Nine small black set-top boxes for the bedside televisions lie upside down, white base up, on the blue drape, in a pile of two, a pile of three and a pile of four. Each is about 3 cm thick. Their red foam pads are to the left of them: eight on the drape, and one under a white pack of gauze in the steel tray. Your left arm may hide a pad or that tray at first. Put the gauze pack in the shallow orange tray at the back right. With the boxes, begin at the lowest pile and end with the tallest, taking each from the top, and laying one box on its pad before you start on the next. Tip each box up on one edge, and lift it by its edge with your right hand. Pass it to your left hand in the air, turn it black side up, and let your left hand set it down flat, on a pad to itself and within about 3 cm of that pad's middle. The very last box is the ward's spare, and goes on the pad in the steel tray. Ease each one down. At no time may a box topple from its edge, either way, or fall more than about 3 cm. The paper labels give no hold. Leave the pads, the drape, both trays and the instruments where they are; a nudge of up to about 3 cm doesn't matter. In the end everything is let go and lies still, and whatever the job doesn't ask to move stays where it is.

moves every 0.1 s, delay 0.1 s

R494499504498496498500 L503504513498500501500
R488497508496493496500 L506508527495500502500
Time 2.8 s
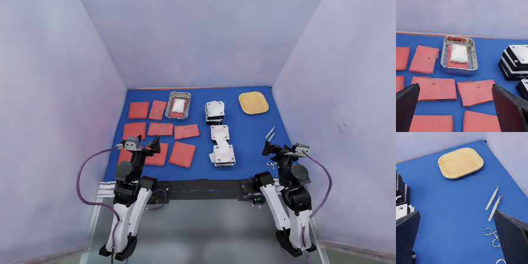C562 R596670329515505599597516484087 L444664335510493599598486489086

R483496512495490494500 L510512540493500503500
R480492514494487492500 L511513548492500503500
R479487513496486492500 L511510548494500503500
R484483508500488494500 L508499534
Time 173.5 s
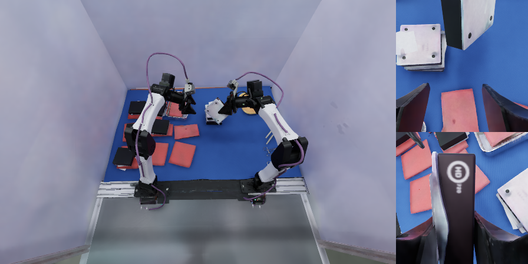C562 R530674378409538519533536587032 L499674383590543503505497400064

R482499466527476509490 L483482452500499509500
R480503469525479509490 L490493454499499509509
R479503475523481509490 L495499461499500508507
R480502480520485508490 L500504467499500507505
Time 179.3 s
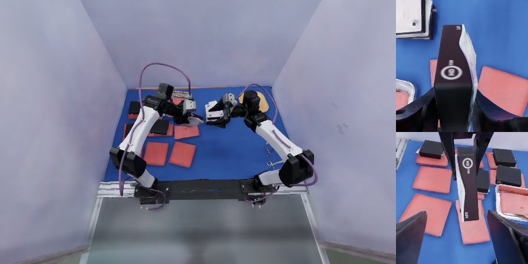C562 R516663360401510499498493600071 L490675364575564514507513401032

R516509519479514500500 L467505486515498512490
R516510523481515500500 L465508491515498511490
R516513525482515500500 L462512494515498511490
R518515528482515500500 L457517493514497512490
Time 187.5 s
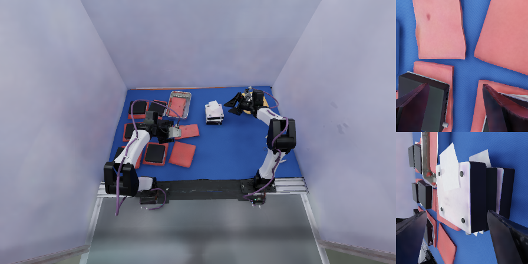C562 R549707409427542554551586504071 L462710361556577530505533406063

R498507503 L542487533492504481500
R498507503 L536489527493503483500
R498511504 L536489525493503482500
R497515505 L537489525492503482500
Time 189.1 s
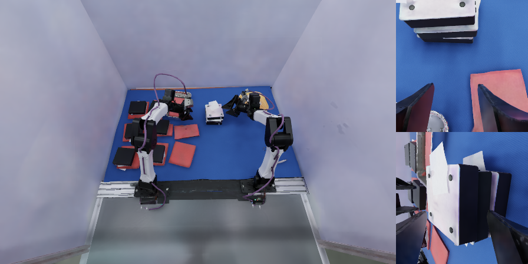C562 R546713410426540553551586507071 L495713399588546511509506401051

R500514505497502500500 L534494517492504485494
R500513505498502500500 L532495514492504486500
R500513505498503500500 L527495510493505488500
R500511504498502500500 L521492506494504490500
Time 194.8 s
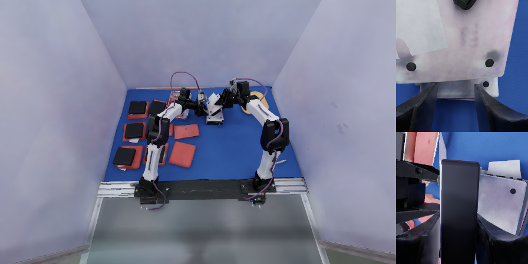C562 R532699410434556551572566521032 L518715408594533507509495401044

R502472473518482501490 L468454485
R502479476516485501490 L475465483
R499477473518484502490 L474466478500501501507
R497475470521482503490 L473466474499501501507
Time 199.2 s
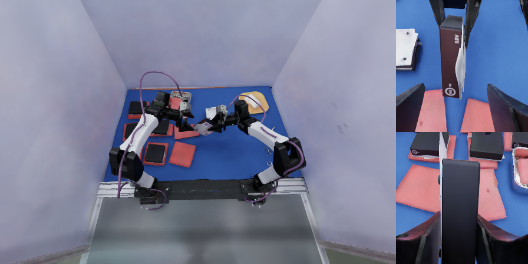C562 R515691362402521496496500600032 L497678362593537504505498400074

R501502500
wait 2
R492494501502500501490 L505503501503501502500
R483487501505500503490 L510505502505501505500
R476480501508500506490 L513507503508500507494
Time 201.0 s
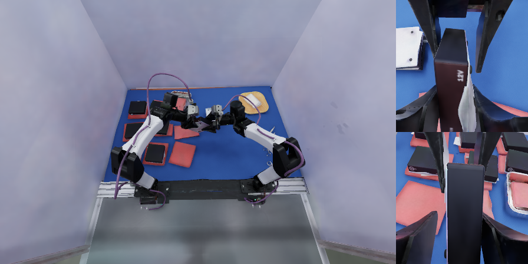C562 R506685361401515497495490599049 L503681363589546508505508400032

R518472502501502502517 L485499500
R527463500501502502516 L470499499
R533454499502502502505 L458499496
R525456498504501502500 L463497493498502498490
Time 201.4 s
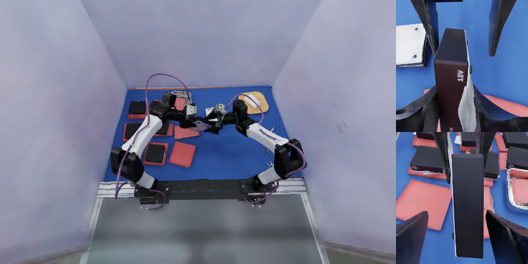C562 R511683361401515497496493600069 L499682365588547510505511401032

R518466499498503502500 L475495487503503501490
R513479500490507502500 L488493482509504505490
R515489508482512503500 L490495479514503508490
R519491514478516503500 L488502478516500512490
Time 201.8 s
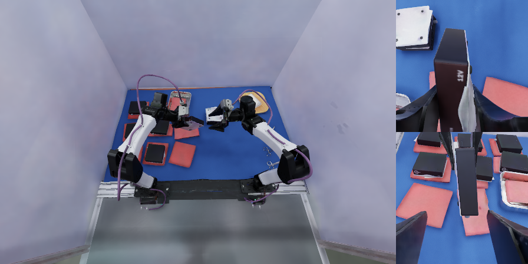C562 R516675362401513499499496600071 L490682365586549513506517402032

R523495521477518504500 L487511477517499515490
R525498528478519504500 L487516481519497516490
R527503533478520504500 L487519483520497516490
R528508537478520504500 L487520485521496516490
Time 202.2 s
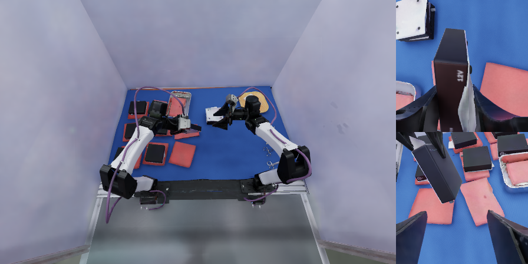C562 R523676366401512510512518598071 L487685356579558521501533406032

R520509530483515503500 L489512494516496511490
R520513531483514503500 L490511496516496511490
R520514532483514503500 L491513497517495511490
R519511531486513503500 L493514496514496510490
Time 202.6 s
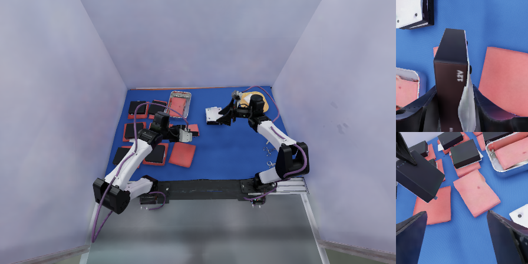C562 R529680374403513520524537590071 L484691350571563532498548412032

R522513534485514502500 L493515493515496510490
R522512536486515502500 L492513498517495510490
R520508535488514502500 L493514499516495510490
R521509539488515502500 L494516499516495511490
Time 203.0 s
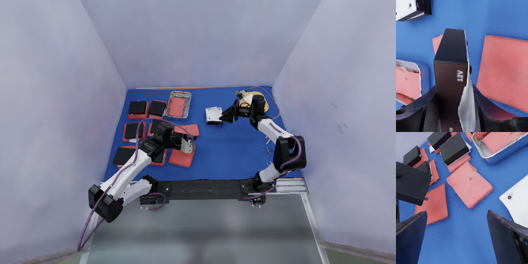C562 R535688381405517528532553578071 L483697345563566541492558419032

R521509541487515503500 L493514503518494511490
R519506538490514502500 L494512505517494509490
R521509540488515502500 L493511506516494508490
R521510541487516502500 L494508510516493507490
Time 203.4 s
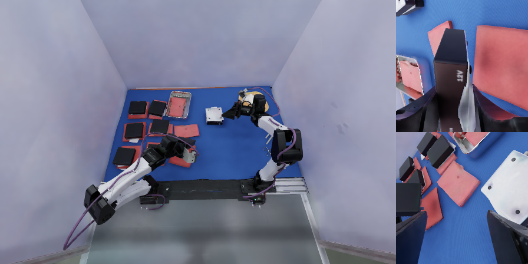C562 R541695389408520535539566565071 L483704341556567549485566427032

R518506537490514502500 L496504511514494505490
R518513537486516502500 L498513512509495504490
R517515535485516502500 L498518513505496501490
R514509532488514501500 L499516512503496500490
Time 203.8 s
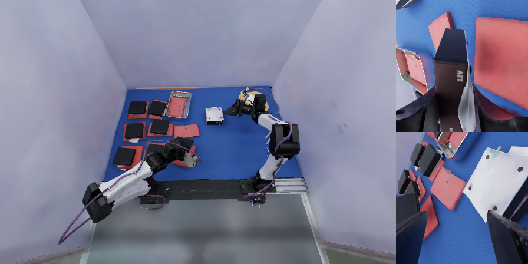C562 R545701397412524541544575550071 L482709342550565556482572433032

R514510530487515501500 L500515510502497500490
R512509527487515501500 L501510510502498499490
R511509526487515501500 L501507510502498498490
R509511524487514501500 L500506508
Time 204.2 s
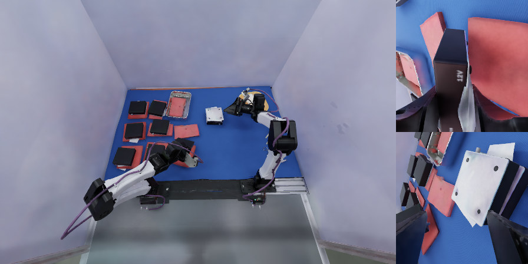C562 R547707402416529545547581535071 L482715343549566557481571433032

R508509521488514501500 L499502507
R506506519489513500500 L499499507
R505503518491512500500 L499499506
R504501517492510500500 L498500506
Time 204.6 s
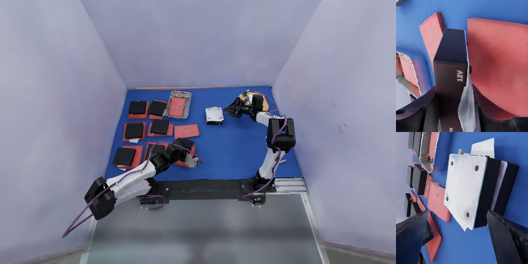C562 R548712405420535549549585519071 L482716343549566557481572433032

R503502516493510500500 L498501505
R501503514492510500500 L498501505
R500501512494509500500 L499501502
R500498511496507500500
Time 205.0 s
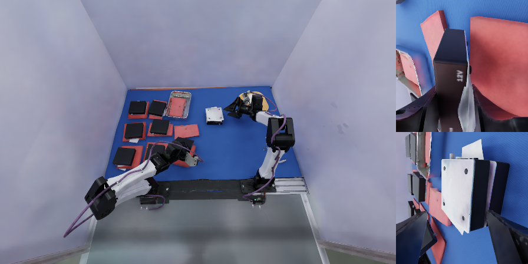C562 R549714407423539551550586509071 L482716344548565558482572433032

R500496511498506500500
R501496511500505499500
R501496511500504499500
R501495510501504499500
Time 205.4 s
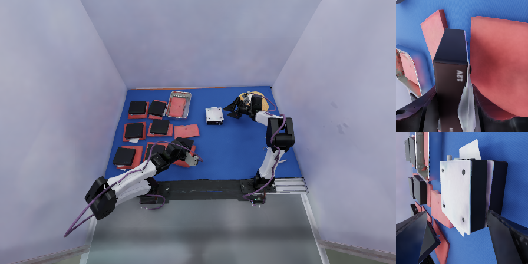C562 R549715407424540552549587505071 L482716345548565558483572433032

R501495509501503499500
R501496506
R500496504
R500498502
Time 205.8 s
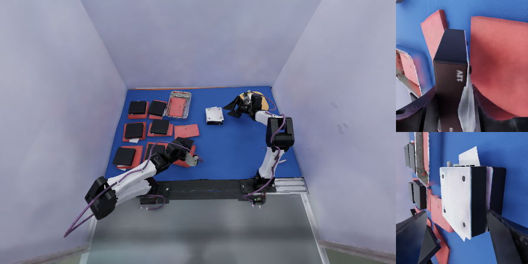C562 R549714409426541554550586503071 L482716345548565558483572433032

hold
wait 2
L499504492495499501490
L497508485491499502490
L497509482490499502514
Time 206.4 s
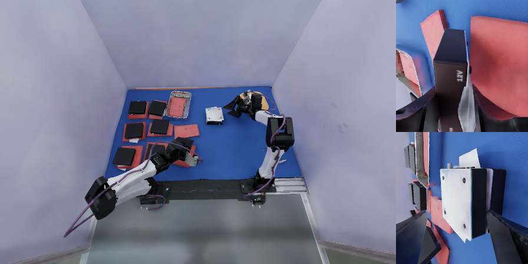C562 R549714410427541554551586503071 L481717344548566558482572433032

L498506482490499501500
L500505481491500500517
L500508480490500500506
L499512477488500501517
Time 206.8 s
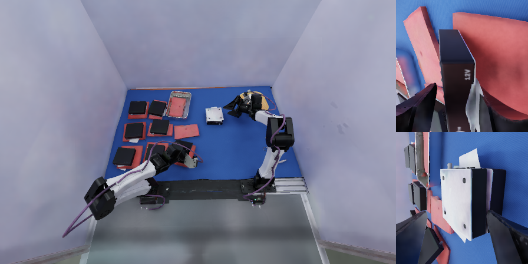C562 R549714410427541554551586503071 L480720340546571553481566428047

L497517474485500502514
L496519472483500502519
L496520472482500503510
L495520472482500504513
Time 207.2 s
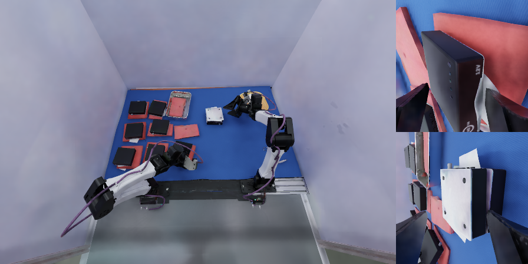C562 R549714410427541554551586503071 L479723336544577547481559422068

L494521471482500505507
L495503477489499503505
L496485482496499500500
L496466485502498498500
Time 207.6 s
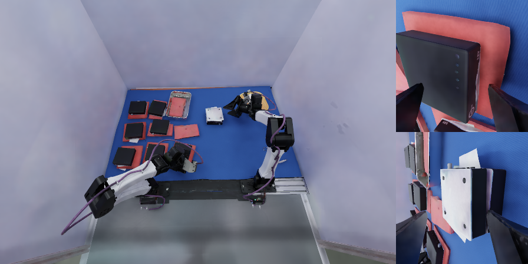C562 R549714410427541554551586503071 L477728330541583538479549415078

L496452489507497497500
L495459491506497499500
L496469504499497498493
L498478518493497497493
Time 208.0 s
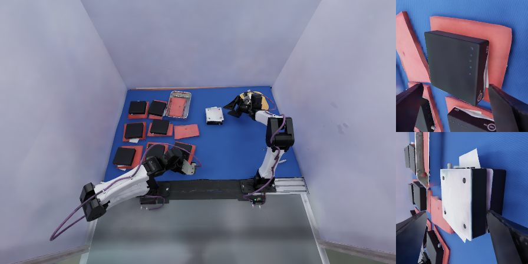C562 R549714410427541554551586503071 L479714327548576544482558420077

L502478527490498495494
L512478532488502491495
L520480530488506487495
L524482532487508485500
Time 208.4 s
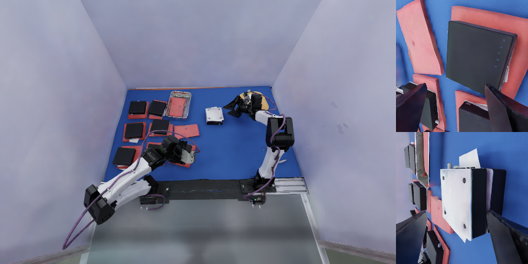C562 R549714410427541554551586503071 L477709338547577542491552415068

L523484522491508486500
L525482524492508484500
L527481527492508483500
L527481536490506482500
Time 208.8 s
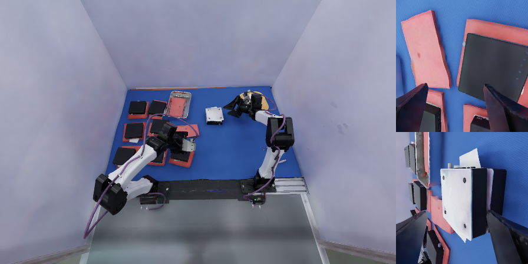C562 R549714409426541554550586504071 L480708347555577533494543410067

L523484529492506485500
R500503500 L524485527492506484492
R499506500 L524485527492506483492
R498509500 L526485535490506481495
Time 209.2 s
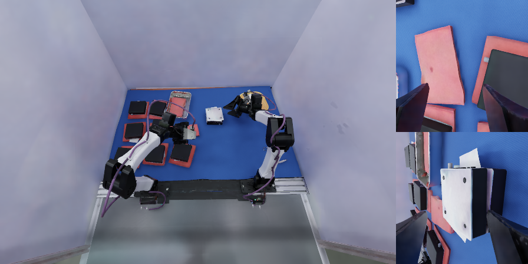C562 R549714409426541554550586504071 L485706359564572526498535406062

R498509500 L521487527492505485500
R498513500 L522488526491505484500
R497516500 L523488526490505483500
R497519500 L526488534488504481500
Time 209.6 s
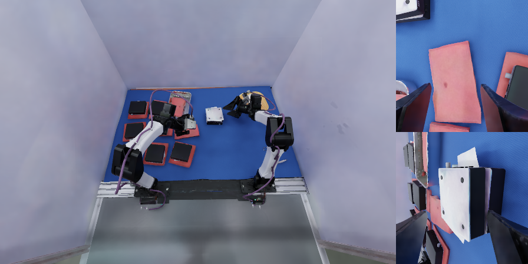C562 R548715410426541554550586503071 L489706370573565520500529404059

R497518499 L520491526489503484500
R497520497500502499500 L520494523488503484493
R497520497 L522492524487503483493
R496522497 L525492533486503481494
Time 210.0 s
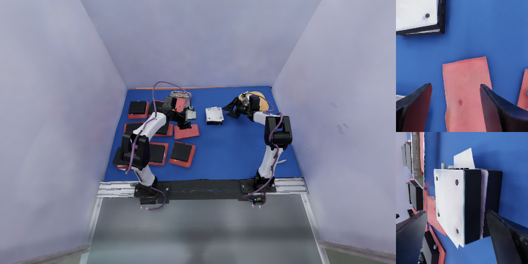C562 R547718410426540553550586505071 L494706381580558515503522402055

R498521499500503499500 L520494526488503484500
R499519500499504499500 L520499523487503484495
R501516500499504499500 L521500522487503484495
R500515500499504499500 L525501530487503482500
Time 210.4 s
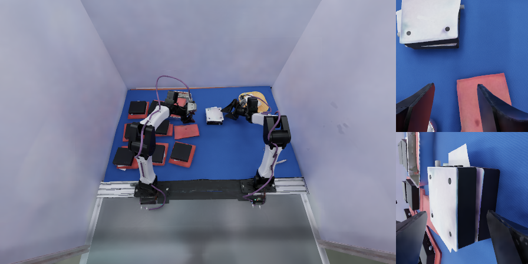C562 R546722409425540553551586506071 L499709392587549510504513401049

R500514499499504500500 L520501524488503485500
R501514499498504500500 L519508519488503486495
R502513499498504500500 L518509514489503487495
R503510499498504500500 L519508514491503487500
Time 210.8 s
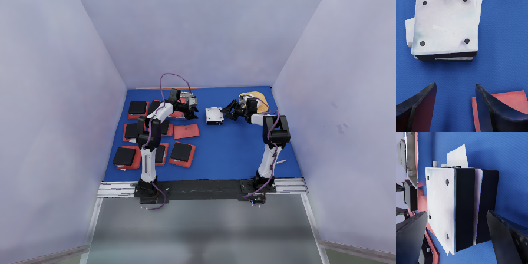C562 R545723409425540553551586507071 L504714401591540507505505400045

R503510499498504499500 L517509512491503489500
R503510499498504499500 L515506510492503490500
R502509499498503500500 L512498506494503492500
R501505500 L511497501495503493500
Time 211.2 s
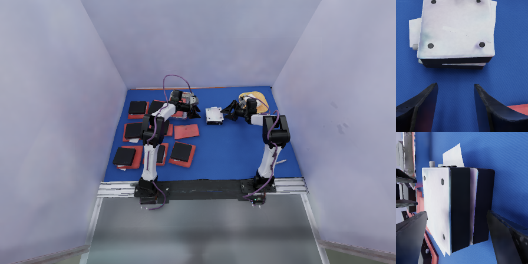C562 R545724409427541554551586505071 L507720406594534506506499400043

R500502501 L510498498496504494500
L510500497496504495500
L510504496495504495500
L510505495495504496500
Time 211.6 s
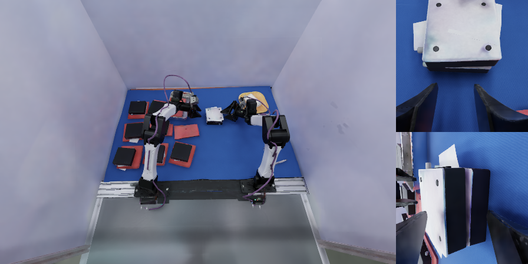C562 R546725409427541555551586503071 L508721408595532506506499400043

L510504496495504496500
L510503495496504496500
L509500495496503496500
L508498494496503496500
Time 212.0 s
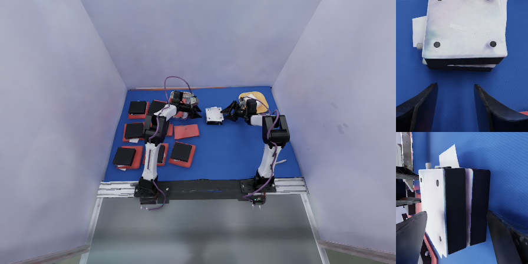C562 R546725409427541555551586503071 L508724409595531506507498400043

L507496493496504496500
L507498491495504497500
L506499490494504497500
L506499490494504497500
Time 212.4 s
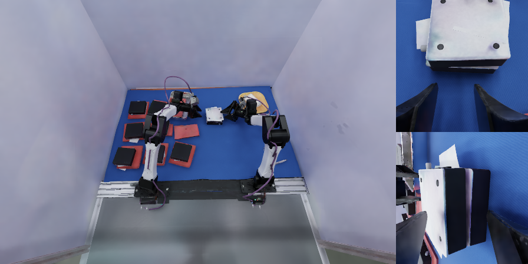C562 R546725409427541555551586503071 L509723409595530506507499400043

L506500491495503498500
L505500493496503499500
L504500495497502500500
L503499497
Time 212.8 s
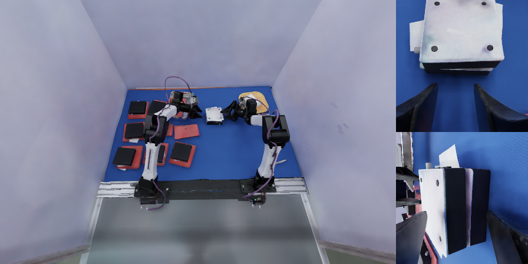C562 R546725409427541555551586503071 L510723408596528503505496400043

L502499499
hold
hold
hold
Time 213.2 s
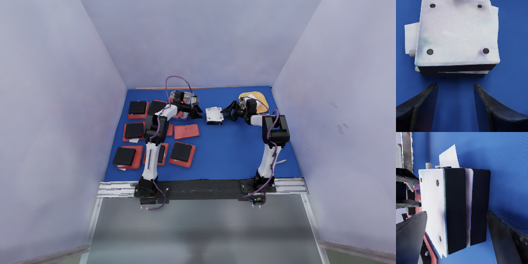C562 R546725409427541555551586503071 L510723407596528501503494400043

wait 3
R500500499 L507502502502498502500
L514503503502497504500
R501499499 L523503504503495505500
R501498499499500501500 L528503505504494505500
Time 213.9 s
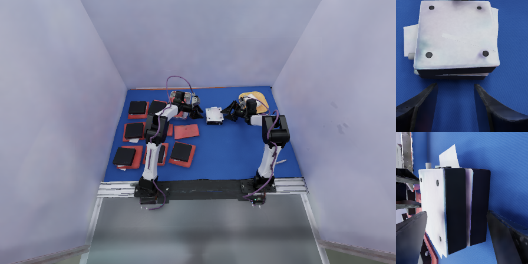C562 R546725409427541555551586503071 L513723406596529501503494400043

R501494500499500503500 L528502508505492505500
R502491500499500506500 L525501511505491504500
R503485500498500509500 L520502512504490504500
R504480501498499512500 L517502511503490504500
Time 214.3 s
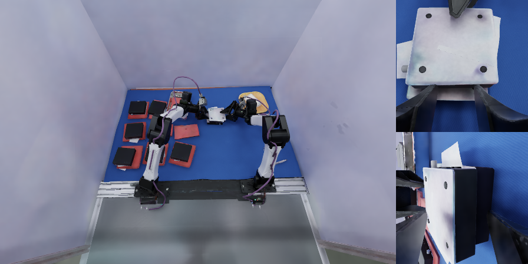C562 R545725409426540554549587503071 L522723406595532504505497400043

R503477502499499513496 L511503510503492503500
R503475504500500513500 L505504508502494502500
R493475502500499512490 L501503507502495502500
R485477501500498511492 L498503506501496501500
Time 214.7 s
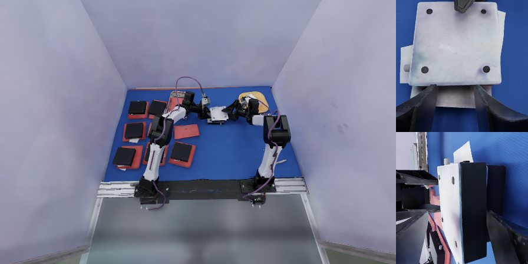C562 R546721409423534553541591501067 L525723407594534508509499400043

R480483499501498507484 L497503506501497501500
R475488499501498504489 L496503505
R480496499502499500478 L495503505
R488501501502501497485 L494503505
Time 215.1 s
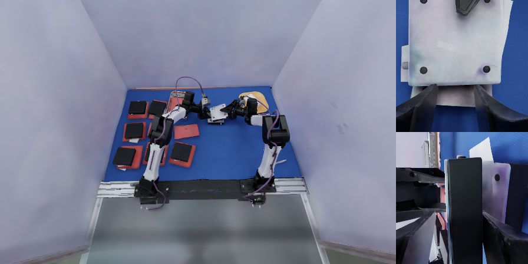C562 R541718408420531551536593501049 L525723407594534508509499400043

R498503505502503497474 L492502504500498500500
R502503505502503496483 L490502504
R500495504503502489483 L491502503
R496487504504502481485 L493502502
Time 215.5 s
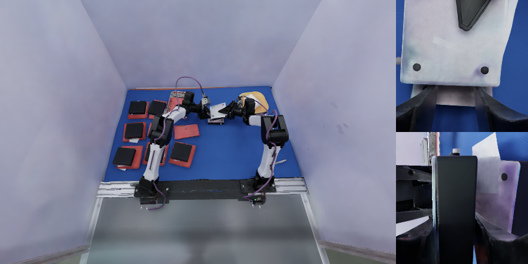C562 R539719408420532551538593501032 L524724407594534509510499400043

R492479503504502474485 L493502502
R489470502506502470485 L494499503
R489467500507502468490 L497498501
R489468498506501468490 L498498500
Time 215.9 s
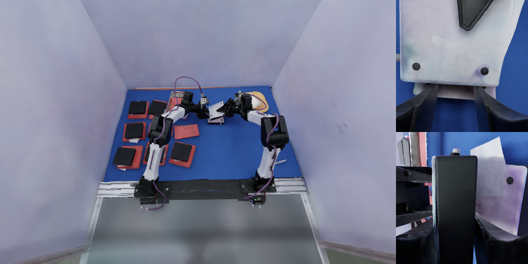C562 R536716409428547551556583502032 L522725408593535510511498401043

R499465492507498477490 L491491498
R507462487509494485490 L482484497
R511462482512490493490 L472472495
R513463482515488496490 L464459495
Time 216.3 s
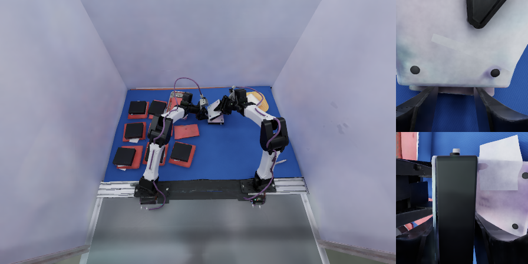C562 R532711406437560550572568509032 L521727407593535508511496401043

R511468484516487498490 L460451498504500500500
R508475481515485499490 L459446498504500500500
R504480479515484500490 L462449494503501501500
R503481480515485500490 L467455491
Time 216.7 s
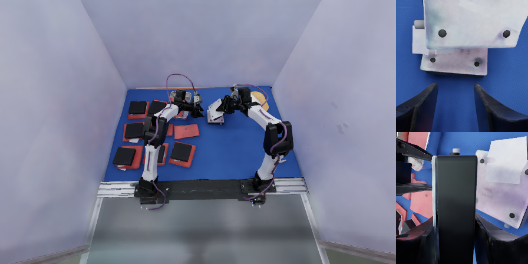C562 R534705401432556548572565525032 L511717406593535509511497401043

R502479480517485501490 L468452489502501501506
R501474483519484502490 L467447488502501501506
R501473486520485502490 L469446489503501501505
R500474485520485503490 L469443488503501501500
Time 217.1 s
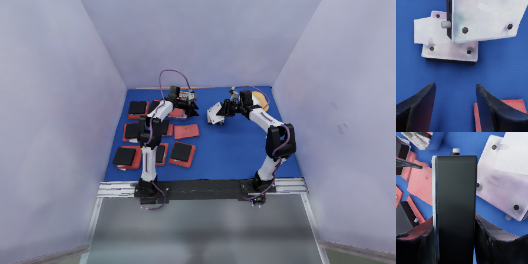C562 R534705395426553542567562541032 L503709404593537508510496401048

R500476484520484503490 L470444484
R500478484519485503490 L472449481501501501500
R499478484520485503490 L473448477501501502506
R498478483521484503490 L474446475501501503506
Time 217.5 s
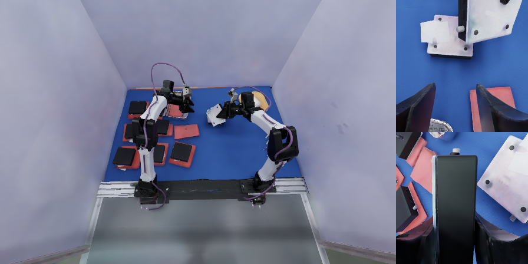C562 R533703390419547536559558557032 L496697402592538508510498400049

R498478483520485503490 L476449474
R498478482521485503490 L476448471500501503500
R497479481521484504490 L476450467499501503500
R497481481519485503490 L478454467499500503500
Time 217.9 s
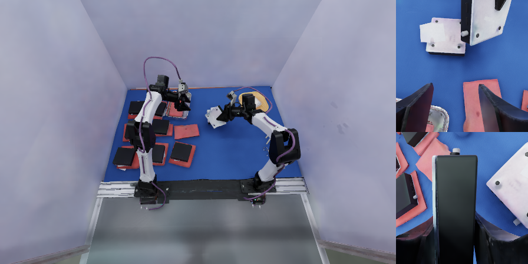C562 R532701385414541530549550571032 L491686397591540507508499400054

R495481481520484504490 L480456461499500504508
R494482479520484504490 L482457457499500505508
R494483479519485504490 L484459459500501505505
R493483478519485504490 L487464455500501506505
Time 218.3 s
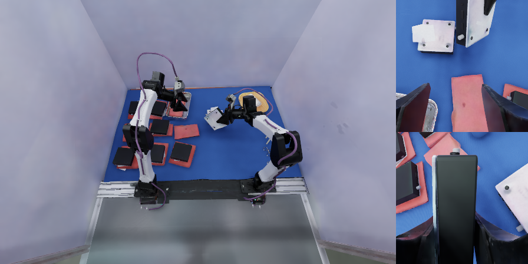C562 R531700380410536524538541583032 L487675389591542505506498400061

R491482478520484504490 L490471451499500508505
R491484477519484504490 L491479452498500508500
R489484476519484505490 L499491451498500508506
R489485475519484505490 L508503451498501508506
